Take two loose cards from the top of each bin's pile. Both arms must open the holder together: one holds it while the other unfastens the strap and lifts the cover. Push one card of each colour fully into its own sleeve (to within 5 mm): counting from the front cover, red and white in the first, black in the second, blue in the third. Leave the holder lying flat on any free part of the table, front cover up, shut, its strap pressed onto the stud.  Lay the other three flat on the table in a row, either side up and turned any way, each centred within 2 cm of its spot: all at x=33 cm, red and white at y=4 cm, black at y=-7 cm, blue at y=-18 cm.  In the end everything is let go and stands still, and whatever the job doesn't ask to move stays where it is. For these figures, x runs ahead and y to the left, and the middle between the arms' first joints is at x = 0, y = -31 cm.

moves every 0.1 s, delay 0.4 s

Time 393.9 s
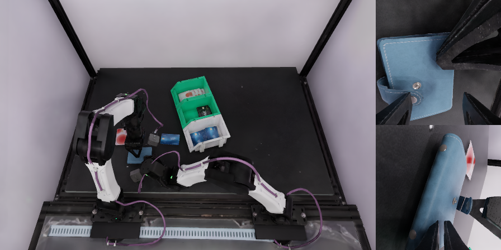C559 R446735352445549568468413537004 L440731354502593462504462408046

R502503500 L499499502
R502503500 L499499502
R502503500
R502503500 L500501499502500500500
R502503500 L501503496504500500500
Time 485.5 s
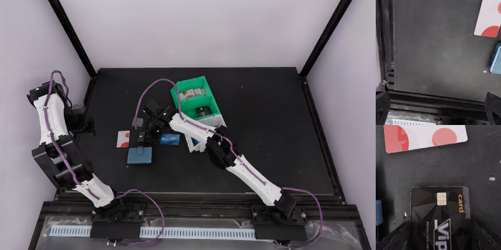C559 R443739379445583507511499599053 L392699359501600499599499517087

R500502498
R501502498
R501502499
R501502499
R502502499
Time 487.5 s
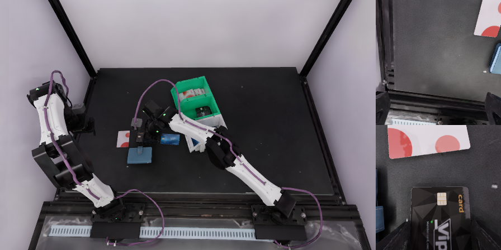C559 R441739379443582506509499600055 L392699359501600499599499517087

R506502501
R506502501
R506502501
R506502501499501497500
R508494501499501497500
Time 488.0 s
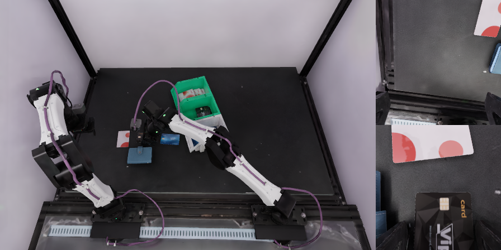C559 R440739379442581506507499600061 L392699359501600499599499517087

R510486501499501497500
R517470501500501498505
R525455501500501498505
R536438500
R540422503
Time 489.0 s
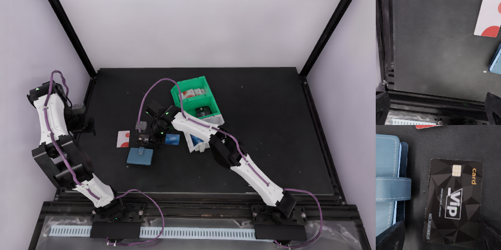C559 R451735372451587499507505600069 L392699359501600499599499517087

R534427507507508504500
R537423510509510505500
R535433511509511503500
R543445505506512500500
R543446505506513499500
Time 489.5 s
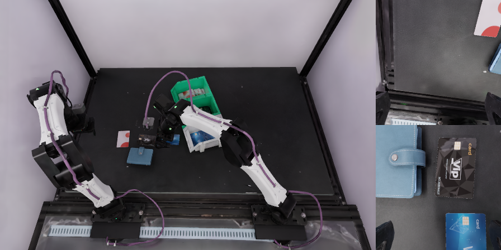C559 R462724370454589498510507599086 L392699359501600499599499517087

R543445506507513500500
R543445505507513500500
R541447505507512500500
R532454507507510501500
R528459507507509501500
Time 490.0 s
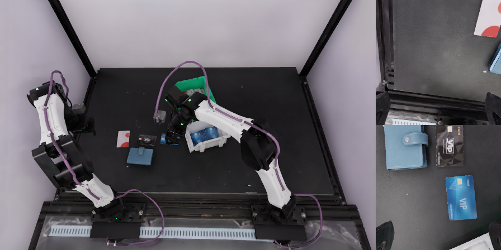C559 R475711367457590503518506598086 L392699359501600499599499517087

R526465506506509501500
R525466506506508501500
R523465507507508501500
R520464509508508502500
R518465508508507503500
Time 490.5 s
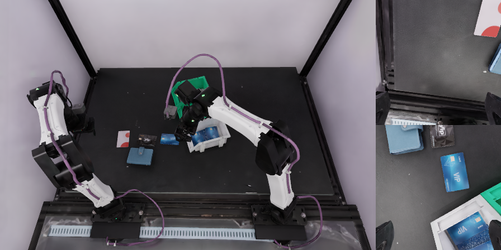C559 R486702365461592507526504596086 L392699359501600499599499517087

R516467508507507503500
R516468509507506503500
R515468509507506503500
R515468510508506504500
R512468510508506504500
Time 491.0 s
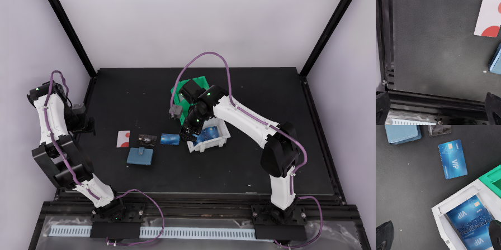C559 R492699364465593507530504595086 L392699359501600499599499517087

R509469511509505505500
R507471511509505505500
R506472511508505505500
R506472511508505505500
R506472511509504505500
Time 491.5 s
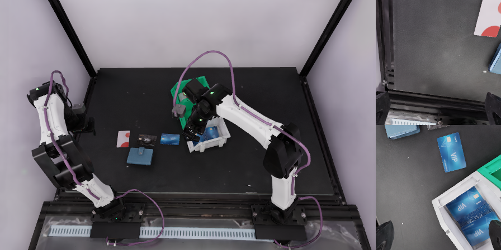C559 R495698363466594507532504595086 L392699359501600499599499517087

R505474511508504505500
R502480509507502504500
R499490507504501502500
R496499505
R495501504
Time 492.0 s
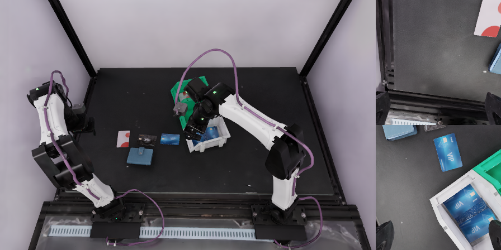C559 R496694364466593511534502594086 L392699359501600499599499517087

R495501503
R496502502
R497504501
R498505500
R499505500
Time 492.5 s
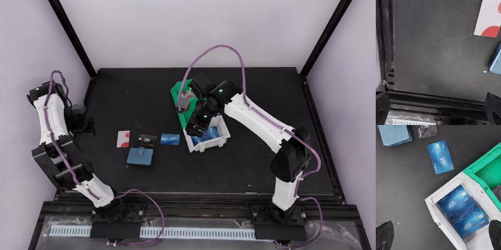C559 R497690366463592516536498593086 L392699359501600499599499517087

R500504500
R500502500
hold
hold
hold
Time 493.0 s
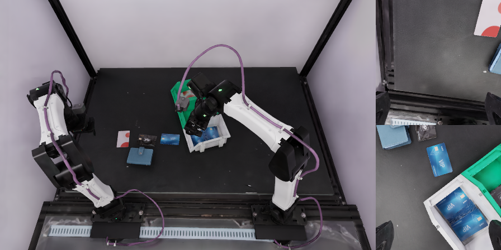C559 R496690367463592516536498593086 L392699359501600499599499517087

hold
hold
hold
hold
hold
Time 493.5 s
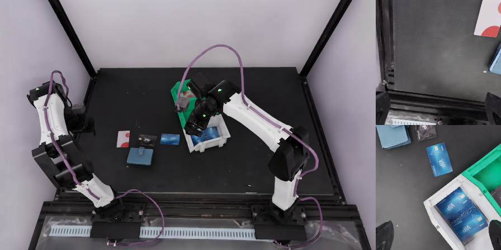C559 R496690367463592516536498593086 L392699359501600499599499517087

hold
hold
hold
hold
hold
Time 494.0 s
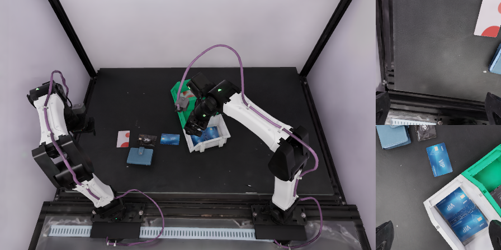C559 R496690367463592516536498593086 L392699359501600499599499517087

done
